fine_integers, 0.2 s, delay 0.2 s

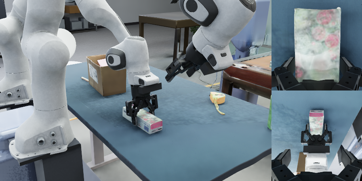R 345 -515 253, -1 65 -76, -100 -2 0, 85. L 339 -327 18, 0 -16 -99, -100 -2 0, 74. Camera -253 -1166 539, 52 78 -36, 83 -55 -1
34507,-51488,25280,-18354,17906,6758,8496,33939,-32676,1776,21616,-21108,1784,7427

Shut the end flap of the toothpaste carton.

34507,-51488,25280,-18354,17906,6758,8500,33942,-32762,2197,21572,-21110,1837,7441
